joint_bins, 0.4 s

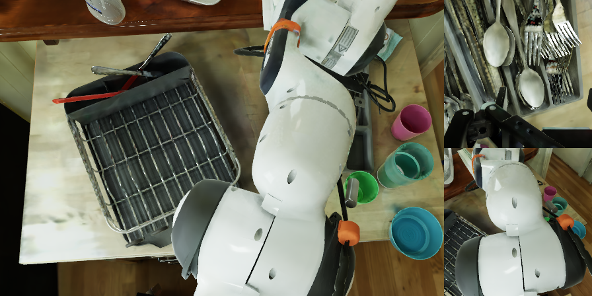R joints -15 33 0 -85 9 117 -12, 689 -149 135, 1 14 -99, 13 98 14, 84. Camera 188 -22 1022, 30 5 -95, 17 -99 0

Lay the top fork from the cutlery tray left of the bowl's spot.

127 127 128 105 131 152 130 123
